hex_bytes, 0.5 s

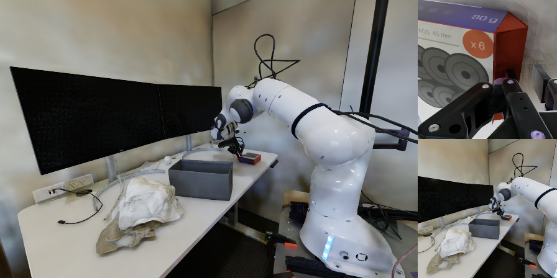R 218 402 1143, 45 89 5, -74 34 58, 22. Camera 430, -1 22 97, 100 3 0

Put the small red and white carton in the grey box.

81D7CB83E8108017F0D69
